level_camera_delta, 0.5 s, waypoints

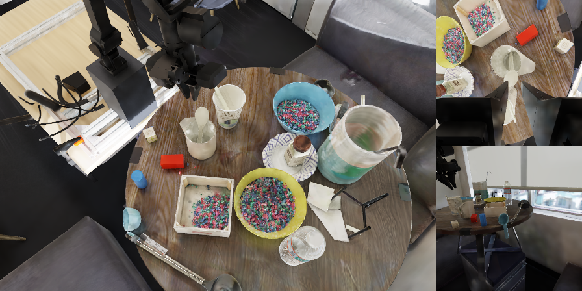R -61 558 418, 13 95 -30, -83 27 49, 18. Camera 744, 1 89 45, 100 -1 0

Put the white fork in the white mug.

R491492508488442516508
